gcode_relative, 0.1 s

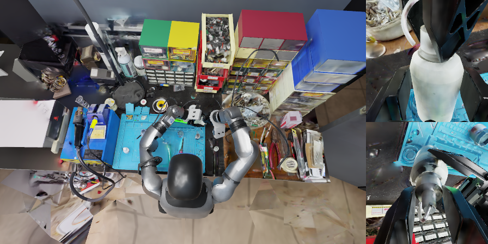R 330 -83 122, 24 36 -90, -40 88 25, 26. L 335 -72 83, -6 -86 -50, -97 17 -18, 45. Camera -30 11 1007, 36 2 -93, 5 -100 0

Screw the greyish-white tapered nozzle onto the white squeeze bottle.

T1 G91 G1 X0.0 Y0.0 Z0.0 A0.8 B1.8 C-4.4 S20.3
T2 G91 G1 X0.0 Y0.0 Z0.0 A0.0 B0.0 C0.0 S27.8
